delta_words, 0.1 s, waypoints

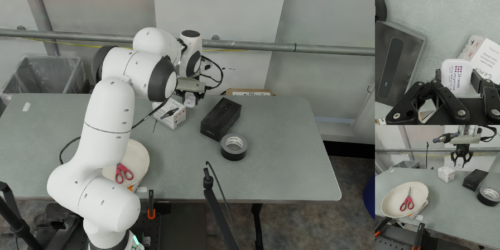R 13 976 1049, 0 100 1, -98 0 21, 51. Camera 1116, 0 73 68, 100 0 0

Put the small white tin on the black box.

R right 85 down 6 near 4 tipnear 1 close 40
